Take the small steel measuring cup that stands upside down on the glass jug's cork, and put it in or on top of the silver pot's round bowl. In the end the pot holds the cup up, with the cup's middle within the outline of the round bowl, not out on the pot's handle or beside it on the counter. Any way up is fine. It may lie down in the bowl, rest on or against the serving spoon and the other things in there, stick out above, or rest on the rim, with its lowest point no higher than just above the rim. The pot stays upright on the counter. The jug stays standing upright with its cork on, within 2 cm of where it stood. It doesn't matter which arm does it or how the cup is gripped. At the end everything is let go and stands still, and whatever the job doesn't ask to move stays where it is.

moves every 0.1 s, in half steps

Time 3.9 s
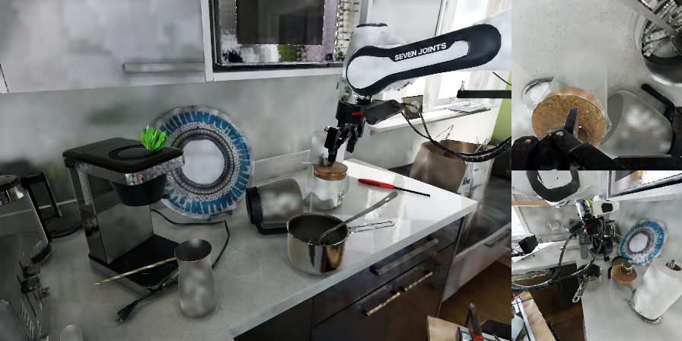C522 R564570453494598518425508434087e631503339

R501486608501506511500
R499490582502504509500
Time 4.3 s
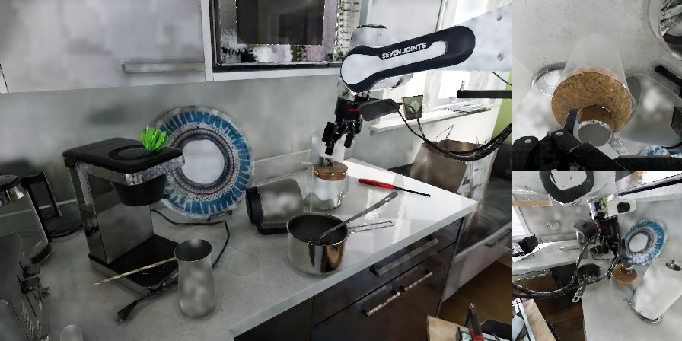C522 R565570465491598519422505438087e626504345

R498490564502502509500
R499490558500502506500
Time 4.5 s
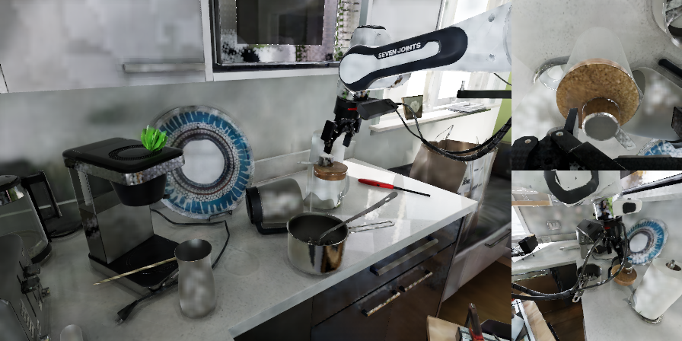C522 R565570469489597519421503439087e624504348

R501492552500502506500
R501492546500500506500
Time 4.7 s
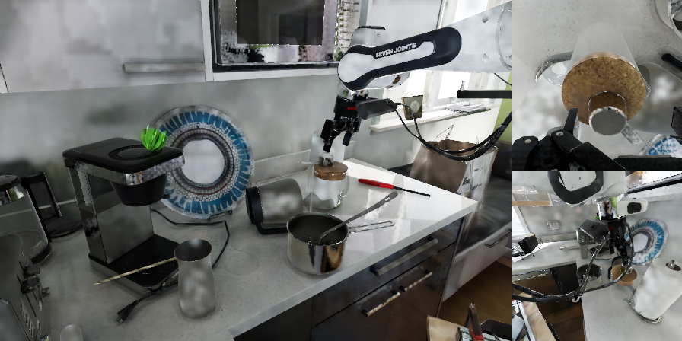C522 R565570472488597519420502440087e623505350

R500494541
R500492539503500505500
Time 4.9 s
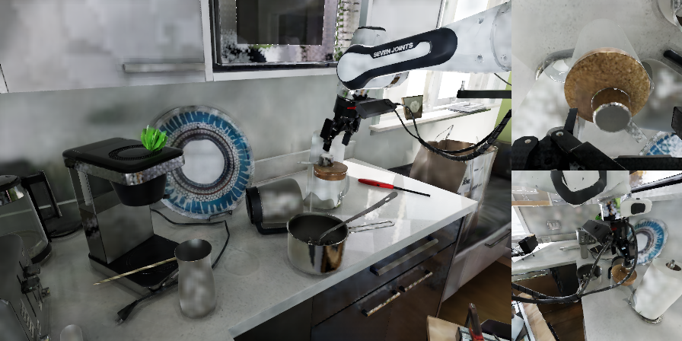C522 R565570473488597519420501441087e622505351

R501492537
R499492535503500505500
